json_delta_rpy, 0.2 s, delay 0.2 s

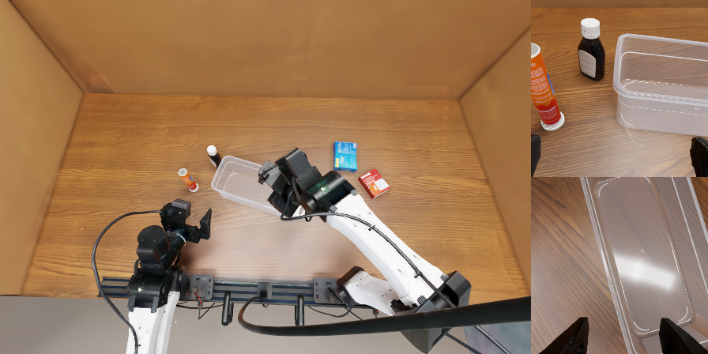R 234 -37 205, 27 38 -88, 85 -53 3, 44. L 207 203 148, 88 -25 -40, -24 -97 9, 90. Camera -8 -21 874, 41 3 -91, 3 -100 -2

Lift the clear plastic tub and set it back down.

{"right": {"position": {"x": 0.9, "y": 5.8, "z": -9.1}, "rotation": {"roll": -0.9, "pitch": 0.8, "yaw": 3.1}}}
